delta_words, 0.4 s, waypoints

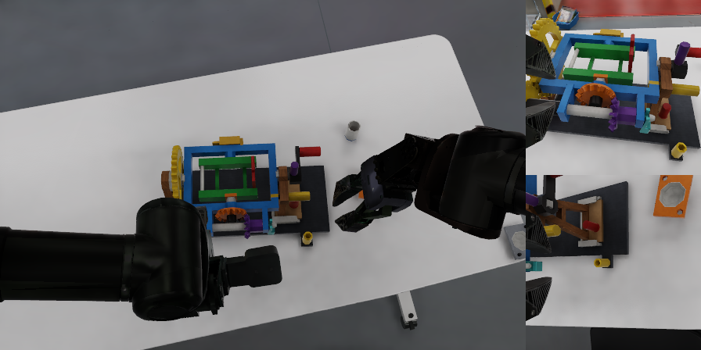R 129 897 283, -42 91 -4, 6 -2 -100, 28. L -103 898 260, -1 79 61, 12 61 -78, 27. Camera 1099, 0 93 37, 100 0 0

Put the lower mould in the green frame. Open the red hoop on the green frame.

R right 157 down 36 away 8 tipaway 2 ccw 3 tipright 12 close 1 L right 5 up 14 away 40 tipnear 9 cw 9 tipright 24 open 1
